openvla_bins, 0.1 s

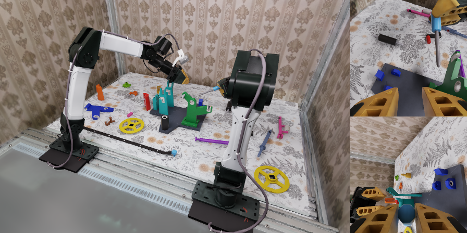R 199 -130 901, -43 -23 87, 41 81 41, 15. L 53 -166 950, 84 50 21, -4 45 -89, 25. Camera 598, 0 -82 -58

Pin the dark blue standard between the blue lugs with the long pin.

127 122 120 130 129 122 0 119 126 128 130 125 133 156
